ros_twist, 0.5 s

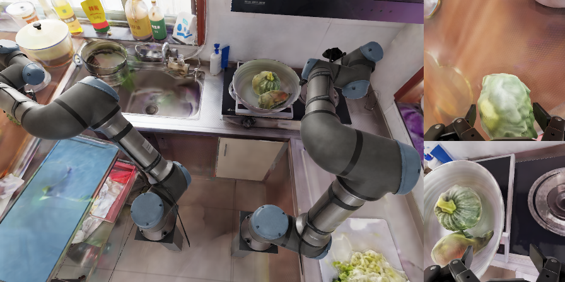R 621 -409 280, 32 34 -88, 12 -94 -32, 87. L 395 919 203, -32 34 -88, 59 -66 -47, 87. Camera -188 -9 1055, 51 2 -86, 8 -100 2

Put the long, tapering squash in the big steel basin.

right_twist: {linear: {x: 0.000, y: 0.000, z: 0.000}, angular: {x: 0.00, y: 0.00, z: 0.00}}
right_gripper: {position: 0.088}
left_twist: {linear: {x: -0.004, y: 0.005, z: -0.012}, angular: {x: -0.01, y: -0.01, z: 0.01}}
left_gripper: {position: 0.047}
